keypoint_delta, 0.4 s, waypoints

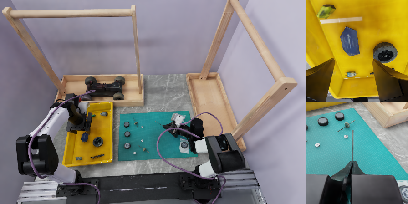R 74 884 440, -89 15 44, 42 -12 90, 1. L -382 887 412, 1 98 18, 100 -1 -1, 70. Camera 972, 1 82 57, 100 -1 0

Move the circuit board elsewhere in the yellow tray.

R500500500502499504498500496 L491513498506500496497501494
